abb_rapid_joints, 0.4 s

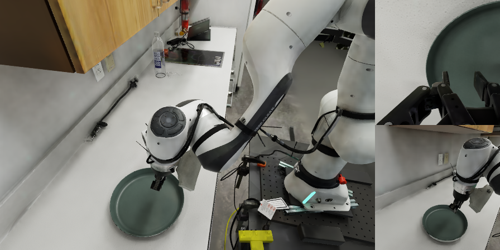R joints -2 9 23 -134 -35 143 51, 514 155 288, 20 -23 -95, 6 97 -22, 37. Camera 341 520 870, 17 -73 -66, -97 -23 0
MoveAbsJ [-1.6,8.8,22.8,-133.6,-35.4,142.9,51.4], vmax, fine, tool0;
g_MoveTo 36.6;

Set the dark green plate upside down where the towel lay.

MoveAbsJ [3.4,14.9,23.7,-125.8,-42.2,136.3,52.5], vmax, fine, tool0;
g_MoveTo 35.7;
